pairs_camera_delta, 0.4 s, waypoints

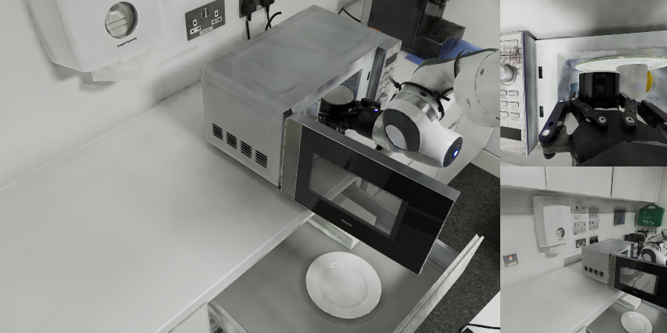R 208 -149 1168, -58 -36 73, -79 44 -42, 80. Camera 848, 0 -70 -71

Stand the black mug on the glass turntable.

position x=-43 y=-23 z=+46 rotation rx=-1.8 ry=+0.4 rz=+0.1 grip=-40
